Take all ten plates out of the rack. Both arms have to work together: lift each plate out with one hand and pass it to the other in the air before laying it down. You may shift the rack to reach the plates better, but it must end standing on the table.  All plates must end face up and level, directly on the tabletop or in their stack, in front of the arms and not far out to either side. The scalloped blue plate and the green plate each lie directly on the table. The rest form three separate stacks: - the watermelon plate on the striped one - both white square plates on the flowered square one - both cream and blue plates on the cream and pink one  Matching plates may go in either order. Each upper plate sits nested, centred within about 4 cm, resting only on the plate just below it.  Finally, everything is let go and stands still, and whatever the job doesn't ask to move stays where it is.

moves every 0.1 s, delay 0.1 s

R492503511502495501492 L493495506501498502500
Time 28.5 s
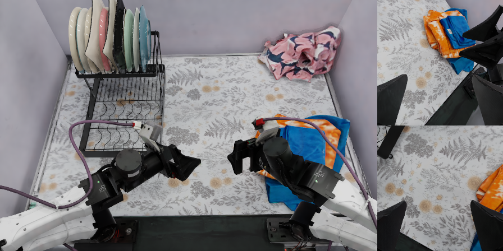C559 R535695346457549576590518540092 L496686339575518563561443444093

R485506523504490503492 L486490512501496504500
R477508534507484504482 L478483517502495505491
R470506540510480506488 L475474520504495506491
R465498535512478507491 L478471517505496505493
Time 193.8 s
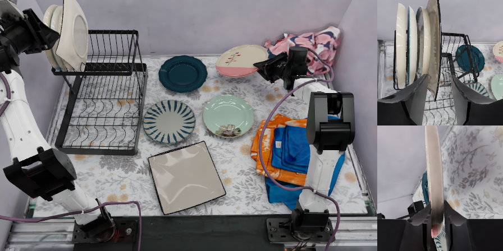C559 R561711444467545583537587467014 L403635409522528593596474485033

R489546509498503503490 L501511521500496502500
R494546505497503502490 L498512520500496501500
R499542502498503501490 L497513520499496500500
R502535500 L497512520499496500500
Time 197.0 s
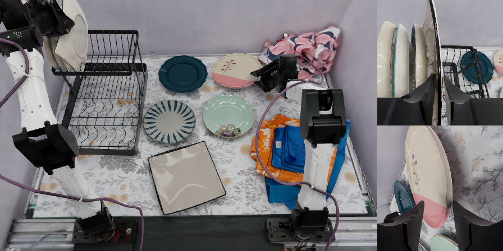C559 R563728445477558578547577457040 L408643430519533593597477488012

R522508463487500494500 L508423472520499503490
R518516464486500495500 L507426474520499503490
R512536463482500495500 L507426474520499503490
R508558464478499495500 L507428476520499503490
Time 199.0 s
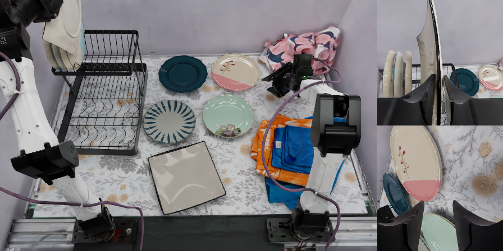C559 R572723432480568571551569448040 L413614417520511597597480483012

R500492502 L493503508
R500497502 L496500506
R500499502 L497500505
L498502505
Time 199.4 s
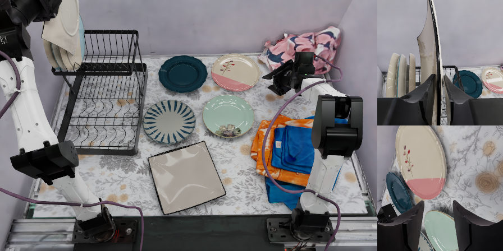C559 R572720432480567571551569449040 L411614419519510598597482483012

L498504504
L499505503
L500503502
R500502501
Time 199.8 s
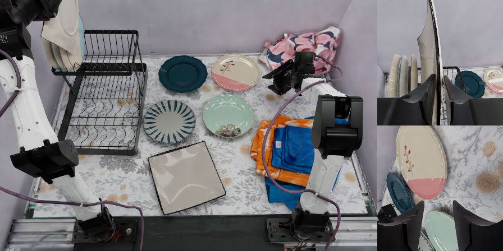C559 R572720432480567571551569449040 L411615420518510598597483484012

L501499498
L502499498
L502499498
L501499498
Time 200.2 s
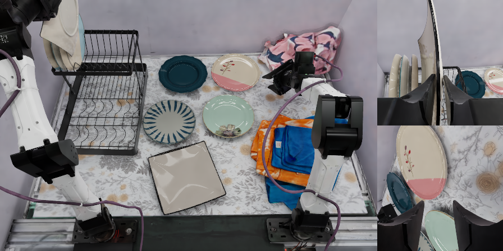C559 R572720432480567571551569449040 L410615420518510598597483484012

L501499498
L501499498
L501499498
L501499499
L501499499
R496493493501497501500 L515501494500501500490
R492484485501494502500 L529504489500501501490
R492485485501494502500 L527505489
R490478478501492502500 L536501481503503504490
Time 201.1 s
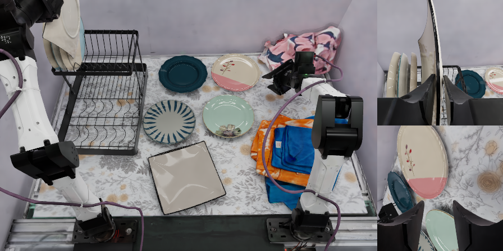C559 R571719432479567572551570450040 L413618420517513598597482485012

R488475472500491502500 L537492474509504508490
R488478467499490502500 L534491471511504509490
R486478465499488502507 L537490468514505511490
R486479463498487502507 L537488470517506513490
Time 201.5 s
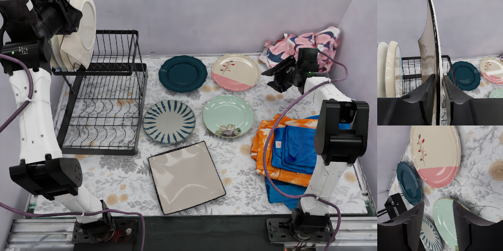C559 R568710428473563573552573455041 L424623414522514597597486480012

R485480461498487502505 L538491472518506514490
R488488467497489501500 L527491480515505512490
R488488466497489501500 L525492481515504512490
R487487466497488501500 L525494481516504512490
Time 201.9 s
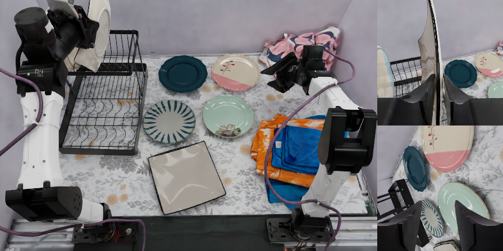C559 R565701422466561571553575461046 L437624405529508595596498471012

R486486464497488502500 L528500478516504513490
R485480462498487502505 L535501473516506513490
R484478462499486502505 L536497472517507514490
R484478461499486502505 L534495473519506514490
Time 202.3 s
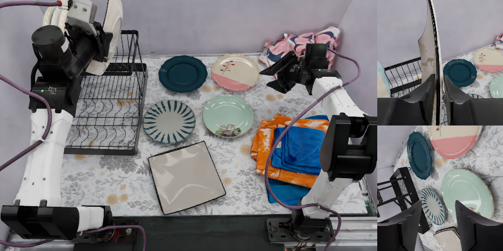C559 R562695416459560568555576466049 L447628398536503593593510464012

R487486468498488502500 L522492481517503511490
R487484468498488502500 L521494482517502511490
R486482468499488502500 L523496482517502511490
R486478467500487502500 L526500480517502512490
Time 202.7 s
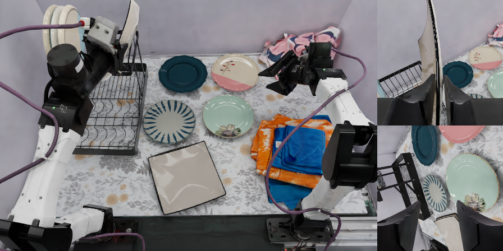C559 R559690409452560564556577470051 L457629391543497590588523459012

R484469465501486502506 L531504476517504513490
R483465464502485503506 L530504475518505514490
R482466463502485503500 L526504478519503514490
R480468460501485503500 L523508479520504514490
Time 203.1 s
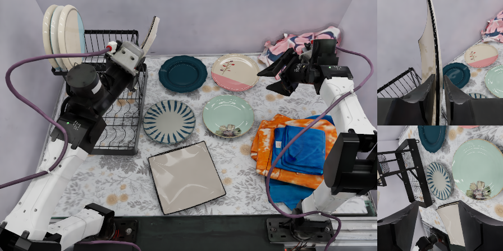C559 R556681402445558560557579476056 L469634383552495585580537454012

R478468458500484504500 L522512480521504515490
R481475464500486503500 L515509486519502512490
R478475463500486503500 L516510485519503512490
R474475462499486503500 L517510484520504513490
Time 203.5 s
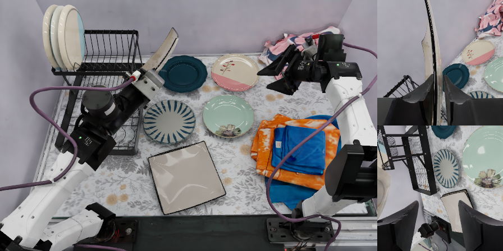C559 R553672395439555557556581483057 L477641376560493580570552452012

R473476463499486503500 L515509484520504512490
R471472462500486503500 L518511480521506513490
R470472461500487503500 L520512480522506513490
R474478466499489503500 L517508483520505510490
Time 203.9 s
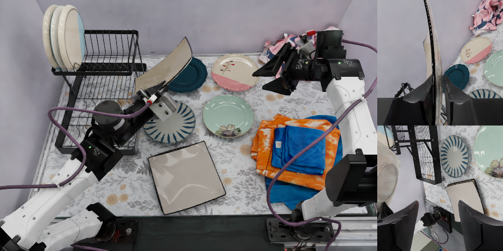C559 R547664388433553551556582488057 L483648371567493574560565453011

R473477465499489503500 L518510482520505511490
R473477466498489503500 L517510483520505511490
R473477466498490503500 L517509483521505511490
R475478468498491503500 L516509483520505510490
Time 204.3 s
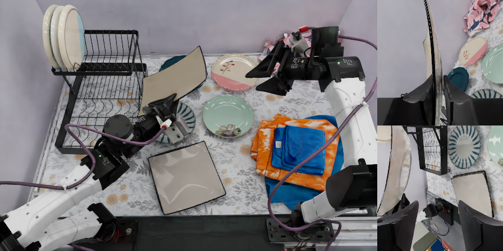C559 R539657381428552547556583495057 L490656365574493567548576456011

R480483471497492503500 L513506486518504509490
R484487475497494503500 L511504488517503507490
R486490478497494503500 L509502491515502506490
R488493479496495503500 L507502493514501505490
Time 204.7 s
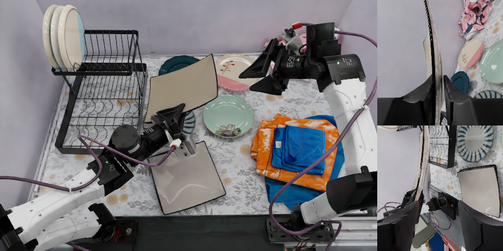C559 R534652376425550544555583499057 L495660360579493561538584461011

R490494482497495502500 L504502496512500504490
R491493483497495502500 L504503497511500504490
R491493483498495502500 L504505497510500504490
R491493483498495502500 L506507496509501504490
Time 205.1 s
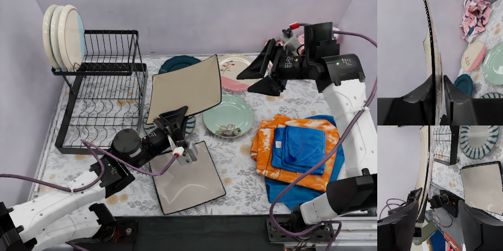C559 R532650375424550542555584499057 L497660359580492559535587465011

R490494484497495502500 L507509495509501505490
R491494484497496502500 L506509496508501505490
R493495486498496502500 L505507498507500504490
R494499487497496502500 L503504500507499503490
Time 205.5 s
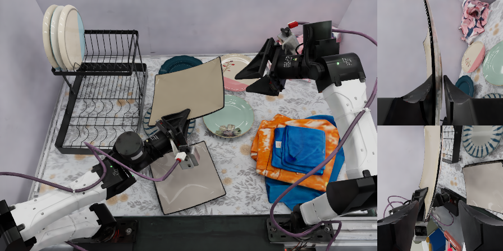C559 R531648373423550541554584500057 L498662357581492557532589467011

R496500488497497501500 L502503500507499502490
R496500488497497501500 L501503500506499502490
R496500488497497501500 L501503500506499502490
R496499489498497501500 L501503500505500502490
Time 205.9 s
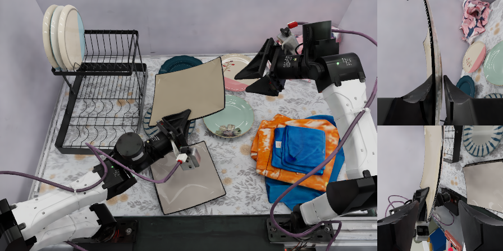C559 R531648373423550541554584500057 L498662357581492557531590469011

R496499490498497502500 L501501500504500501490
R497499492499497501500
R498500495 L500496500
R499502498 L500496500
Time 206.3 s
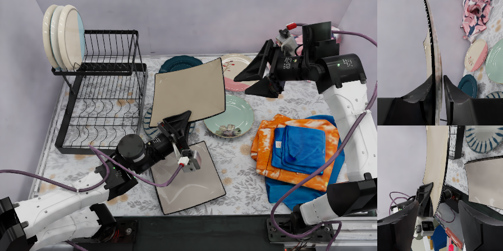C559 R530647370422549538553585500057 L499664357581492558529591472011

R500502500 L500496500
R500502502 L500498500
R500502502
R500502502
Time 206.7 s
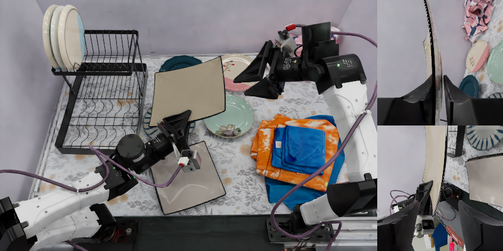C559 R529647370421549537553585500057 L499663357581491557530591472011

R500502502
R500502502
R500502502
R500502502
R500502502
R500502502
R500502502
R500502502
R500502502
R500502502
R500501502
R495507506498501500500
R489512509495501500500
R482519513492502500500
R478522518490503499500
R485517515492504500500 L500498500
R486514515494505500500
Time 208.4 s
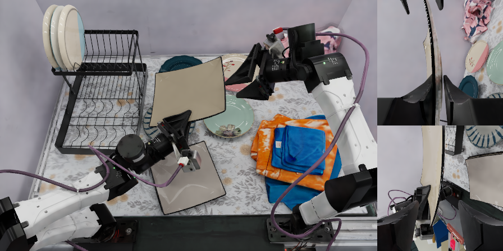C559 R524653372421552532554584496057 L499663357581491557530591472011

R488510513497505500500
R487509512497505500500
R487510512498504500492
R489510512497505500492
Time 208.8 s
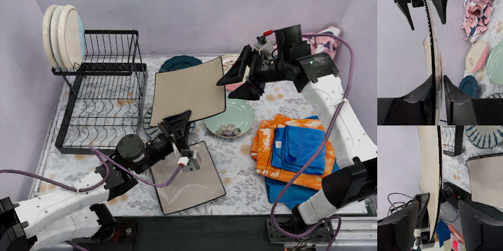C559 R519656374421553531554584494056 L499663357582491557530591472011

R491508511498505500493
R492506510499504501500
R494505509499504501500
R495505509499504500488
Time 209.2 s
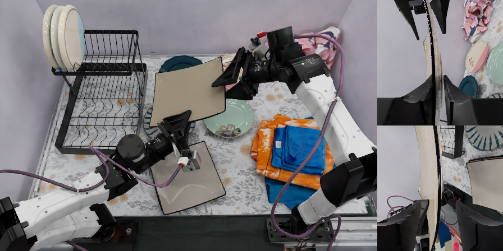C559 R516659375421554531554584493049 L499663357582491557530591472011

R494505509498504500488
R494505508498504500491
R496504507498504500481
R499502506499504500482
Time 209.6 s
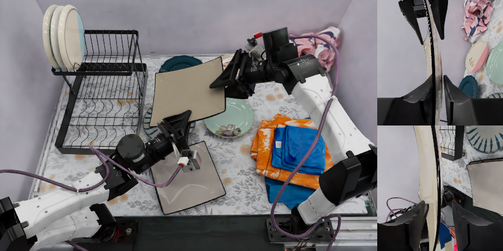C559 R514660377422554531554584493036 L499663357582491557530591472011

R500502505499504500487
R501502505498503500500
R501502504498503500500
R501501503498503500500
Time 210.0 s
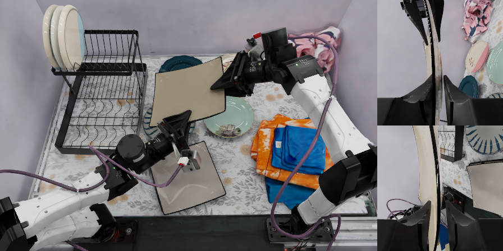C559 R514661377422554532554584492020 L499663357582491557530591472011

R501500503499502500487
R501499502500501500487
R501499501500500500484
R501500501500500500491 L500498500
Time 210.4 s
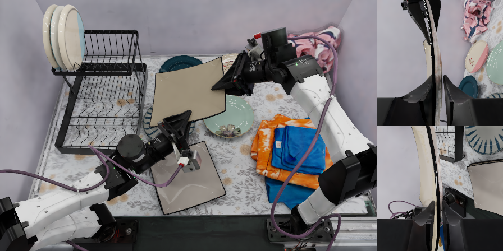C559 R514661378423554533554584490009 L499663357582491557530591472011

R501500501500500500492 L500498500
R501500500500500500492
hold
L500498500
L500498500
hold
L499498500
L499498500
L499498500
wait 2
R500499500 L500500499500500500514
R499498500 L501501499
R499497500 L501503499500500500517
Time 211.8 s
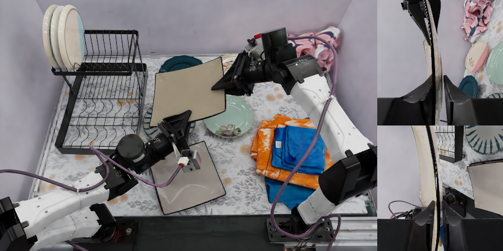C559 R514661378423554533554583489009 L499663357581490557530591473018

R498493500 L501508500499499501505
R499489500503499501492 L501511499498500501520
R499487500504499501492 L501513498498500501517
R498485500505499501492 L492517492497500501520
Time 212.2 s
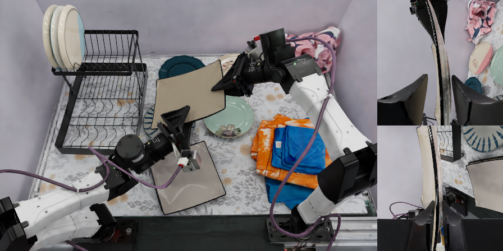C559 R514663378424556532555582485009 L499661357581487557532592475040

R497482500506498501492 L485524486496500503508
R497479501507498502492 L473528479494500504511
R498477503509498502492 L465532476493499505505
R501477505509499502492 L466536480491498507500
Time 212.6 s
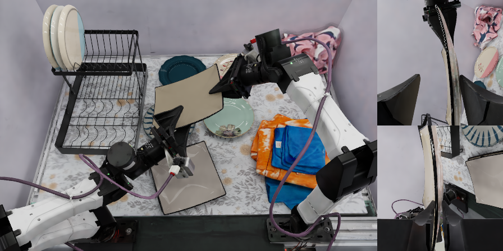C559 R512663377424558528556581483009 L494657352582479554536591480058

R502479504509499502491 L468546482488498510504
R502480503509499502491 L470555485486497513500
R501479502509498503492 L478566491483497516500
R498472500509497507492 L496585504477497522500
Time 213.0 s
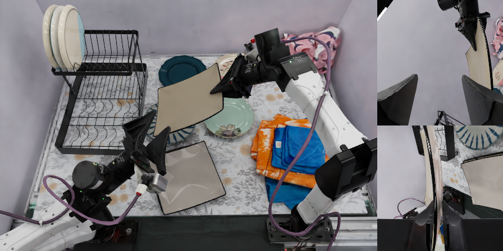C559 R514666378427562530559579482009 L479645340577460550550586491064

R496469499509497508492 L513594517474498527500
R495470498508497508492 L521597522473498528500
R494471497508496508492 L519592520475498526500
R494476496506496507492 L518588519476499525500
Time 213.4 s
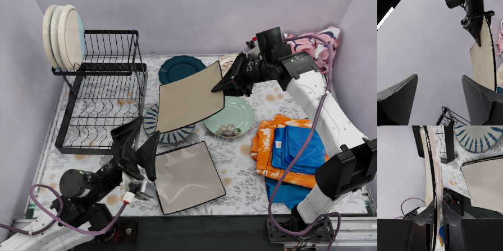C559 R514664379427560532559580485009 L475645338577460550550586492064

R496483494504497505492 L518586519476499524500
R498489495502499503492 L516579516477499522500
R502500495501499502492 L497565509479498517500
R505509496500499501492 L476549501482497510500
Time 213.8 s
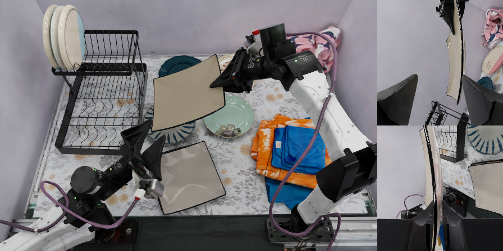C559 R513658378422554533554584492009 L479657341579473554541590484064

R505514498 L473536497486497507500
R510528495497497500492 L473530503485497503500
R514539493498495500492 L478529512481498500500
R513539493498495500492 L485534515480499503500
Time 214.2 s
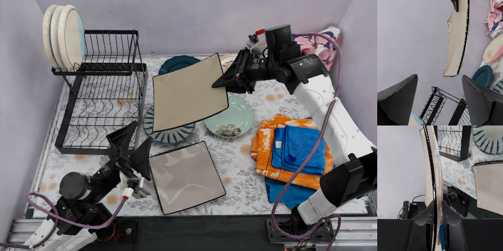C559 R514657376419550532551586495009 L468658343573473563546587484064

R514541491499494501492 L483526515480500498500
R514538490500492502492 L487520512480503494500
R513536488501491503492 L485517513480502492500
R516541485500490503492 L482512516481501490495
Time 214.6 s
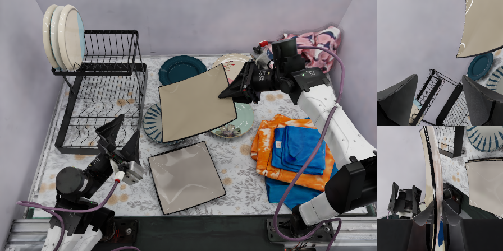C559 R519666374417548529549587498009 L457661351564476573553583481064

R517545482500488504492 L485507514482502488495
R516544481499489504492 L488503512485503489500
R516545480498488504492 L484500514485501487500
R516544479498488504492 L481496516485499486500
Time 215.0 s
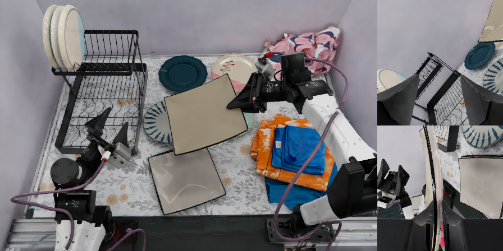C559 R525675371413543525546589505009 L449663358556479580563574475059

R514540478497488504492 L480494515486498486500
R511542475495489504492 L478494517486497485494
R508543472494489504492 L477495519485496485494
R505540473492490504492 L481497515487497487500
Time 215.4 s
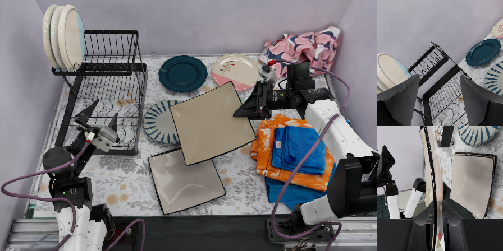C559 R530682369411539521543589515009 L440661365547480586573563475056

R500538472491492504492 L478497517486496486500
R495534473490493504492 L476498518486495485500
R492532473489494503492 L476497518486495485500
R488531472488495502492 L474497521485494484494
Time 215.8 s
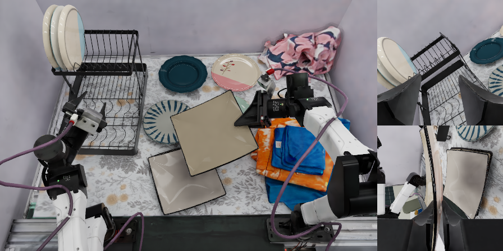C559 R531690366409537518540589519009 L431658371538482591582552476054

R483530471488496502492 L472498522485493483494
R484528471486497502492 L476498517486493486500
R484530472485498501492 L472499518485491484500
R485531476485500500492 L470501519484490483500
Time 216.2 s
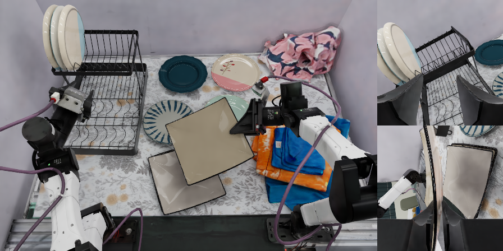C559 R527693362408535516538590523009 L422656379530486594589540478048

R487531478485500499492 L470503518484491483500
R485535477485501498492 L468504519483490482494
R485537479486502497492 L467507520482489481494
R488536482486503496492 L474508515483491483500
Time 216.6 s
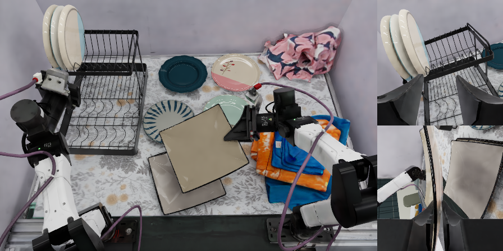C559 R522696357406532512534591523009 L412653387520490598595528484045

R488537484487504495492 L476510516484492484500
R490536487488505495492 L480512514484493485500
R490537487488505494492 L481511515485493487500
R494535489488505494492 L486511509487495489500
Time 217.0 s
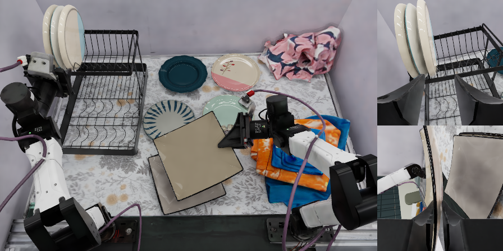C559 R518700353405530510532592523009 L405652395511496599598517490043

R495533491488506494492 L492513506489496491500
R496534492489506493492 L496513505490498493500
R496536492488506493492 L497512506491499494500
R497536491488506493492 L499510506491500494500
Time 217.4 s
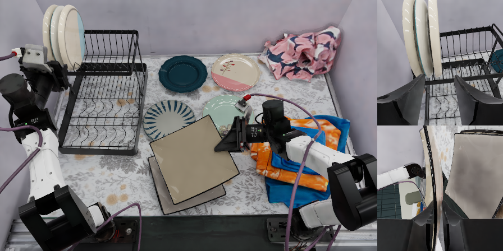C559 R515702351405530510531592523009 L401654399507500600599512493043

R498535493488506493492 L500509504492500495500
R499535494488506492492 L502506504493500496500
R499535495488506492492 L502506504494500496500
R499536494488506492492 L503506505494501496500
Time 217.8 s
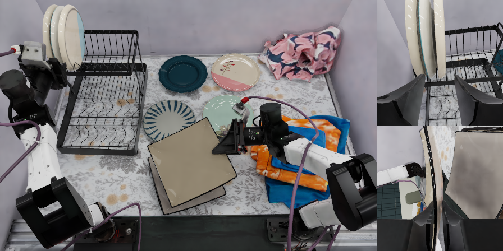C559 R513702350405529510531592523009 L399656401506502600599510494043

R500536495488506492492 L505504503494501496500
R501536495487506492492 L507501500495502497500
R502535497487506492492 L508499498496502498500
R503535497487506491492 L508499497496502498500
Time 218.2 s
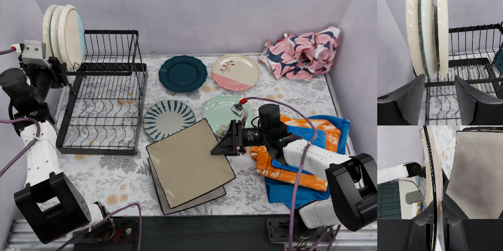C559 R512702349405528510530592523009 L398657403505503600599509495043

R503536497487506491492 L508499497496502498500
R503536497487506491492 L508499497496502498500
R504533496488506492492 L507501497495501497500
R504523498492505494492 L505506496494501497500
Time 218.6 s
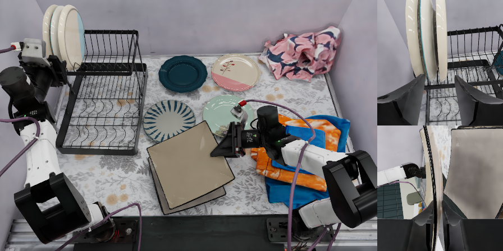C559 R513707349406532510533593518009 L398655404506502600599510494043

R502510499496503496492 L504510495494501497500
L502511495494500497500
L502508496496500498500
R499496499 L502504497
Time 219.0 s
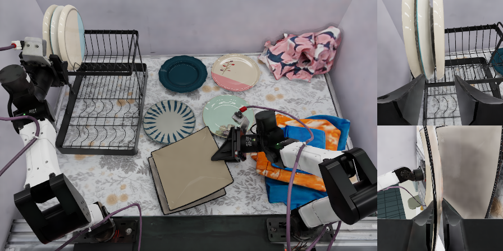C559 R514712348408538512539591511009 L399657403506506600600507493043

R499496500 L501500498
R499495500 L501498499
R499495501
R499495501
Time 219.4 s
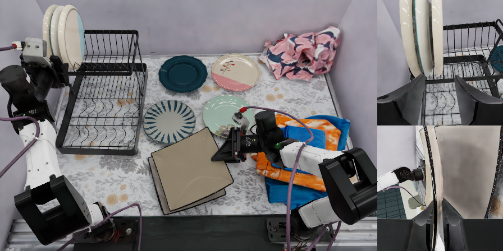C559 R514713348408538512540591510009 L400657402506507600600506493043

R499495501
R499495501
R496503501502500502492 L500501505
R494511501503501502492 L500501509
R491522501504502502492 L500501515
R491533501503503502492 L499502520
R495537501502504500492 L497502523
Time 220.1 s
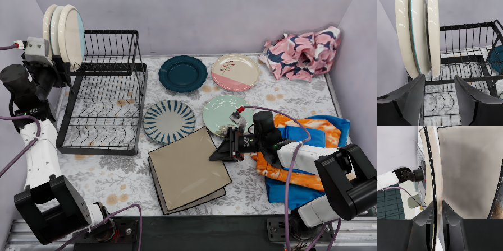C559 R511714348407536511537592513009 L401657404507507599599506492043

R498532504503505500492 L496502523501498500500
R500523506505506501492 L495499520
R501519507506505501492 L496497519502498500500
R503520505505504500492 L497496519502498500500
